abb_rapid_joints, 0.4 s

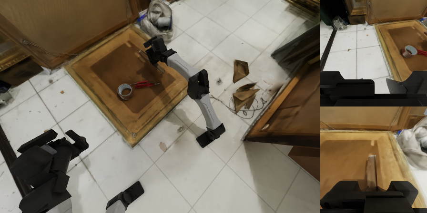R joints 2 148 136 -25 -6 -5, 661 -270 81, 79 14 -60, 17 -98 0, 23. L joints 1 71 72 -42 0 1, 334 315 236, 75 1 -66, 1 -100 -1, 74. Camera 120 14 780, 28 -19 -94, -55 -84 1
T_ROB_R: MoveAbsJ [2.3,147.7,135.5,-25.1,-6.5,-4.6], vmax, fine, tool0;
T_ROB_R: g_MoveTo 23.3;
T_ROB_L: MoveAbsJ [0.8,71.4,72.3,-42.2,0.0,0.6], vmax, fine, tool0;
T_ROB_L: g_MoveTo 74.0;

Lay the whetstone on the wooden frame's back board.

T_ROB_R: MoveAbsJ [2.4,152.1,136.0,-21.2,-5.9,-4.0], vmax, fine, tool0;
T_ROB_R: g_MoveTo 0.0;
